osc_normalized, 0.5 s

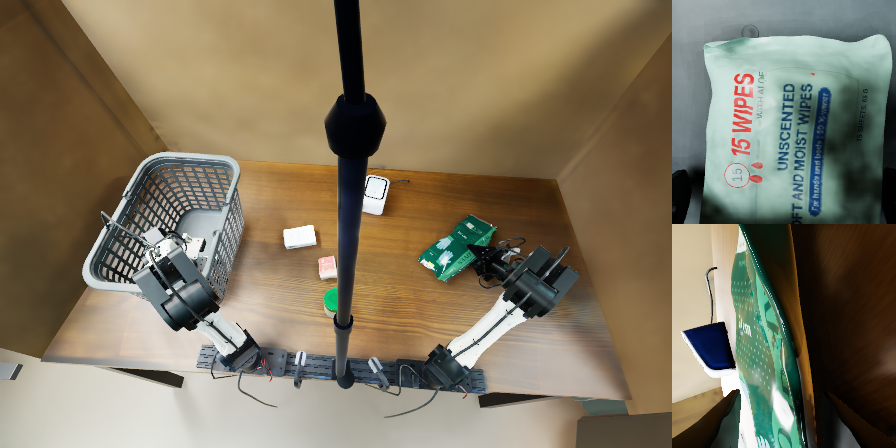R 393 -414 29, 73 55 -40, -34 -22 -92, 44. L 234 460 45, 24 1 -97, 9 -100 1, 92. Camera -147 15 979, 54 3 -84, 8 -100 1

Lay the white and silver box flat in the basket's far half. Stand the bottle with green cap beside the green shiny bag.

[-0.029, -0.096, 0.047, -0.035, -0.024, 0.000, 0.11, 0.043, 0.048, 0.140, 0.049, -0.041, 0.001, -0.81]
